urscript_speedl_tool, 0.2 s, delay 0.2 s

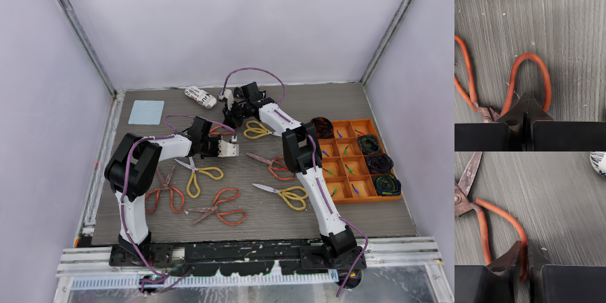R -41 935 696, -82 55 17, 28 12 95, 5. L -72 936 569, 52 79 33, -5 42 -91, 0. Camera 955, -3 86 51, 100 3 0

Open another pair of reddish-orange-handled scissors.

speedl(in_tool([0.007, -0.002, 0.000, -0.01, 0.03, 0.01]), a=5) # right
rq_move(190) # right
speedl(in_tool([0.003, -0.015, 0.010, 0.00, 0.00, 0.00]), a=5) # left
rq_move(254) # left
